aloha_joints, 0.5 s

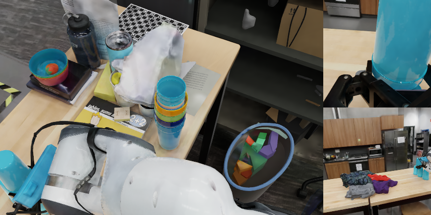R joints -84 35 54 -118 119 161 18, 326 608 122, -2 90 -43, 100 1 -2, 74. Camera 145 159 910, 54 20 -82, 35 -94 0
[-1.473, 0.605, 0.945, -2.054, 2.082, 2.804, 0.308, 0.84]

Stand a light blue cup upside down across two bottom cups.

[-1.468, 0.643, 0.934, -2.034, 2.056, 2.784, 0.285, 0.60]
